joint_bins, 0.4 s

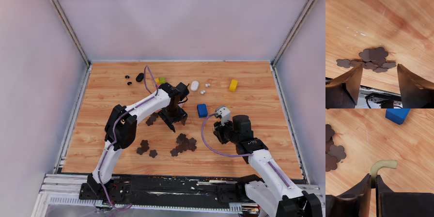R joints 13 54 26 -12 -18 -14, 253 -206 95, 64 45 -62, 57 -82 0, 9. L joints -43 131 113 -70 2 -81, 299 -31 63, -1 -5 -100, 61 -79 4, 53. Camera -144 -19 973, 51 6 -86, 2 -100 -5

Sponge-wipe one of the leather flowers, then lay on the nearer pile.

128 128 128 128 128 128 0 120 141 141 126 126 159 147
